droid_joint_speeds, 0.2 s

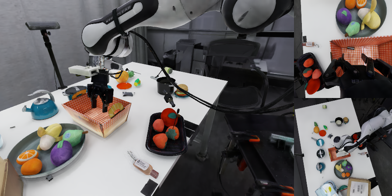R joints -10 57 -8 -61 27 116 94, 765 -125 97, 7 30 -95, 87 -48 -9, 70. Camera 487 398 459, 12 -86 -49, -99 -13 -2

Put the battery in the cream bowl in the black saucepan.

[0.01, 0.08, 0.00, 0.07, -0.02, 0.01, 0.00, 0.21]
